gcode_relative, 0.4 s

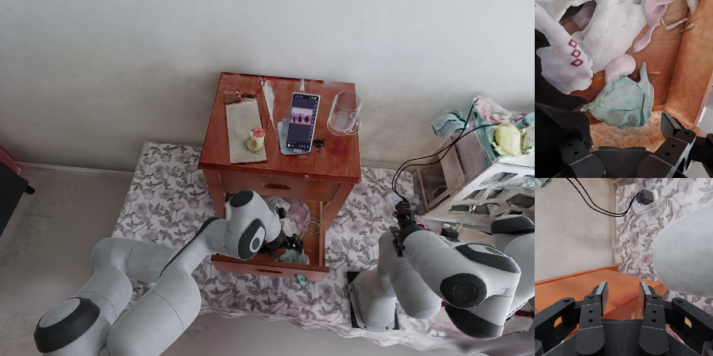R 115 -348 338, 67 -4 -75, -74 4 -67, 35. L 67 -53 127, -22 -44 -87, 4 -90 44, 85. Camera -192 24 1133, 48 0 -88, 4 -100 2

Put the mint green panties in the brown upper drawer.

T1 G91 G1 X0.0 Y0.0 Z0.0 A0.0 B0.0 C0.0 S35.4
T2 G91 G1 X-0.6 Y-0.7 Z-8.6
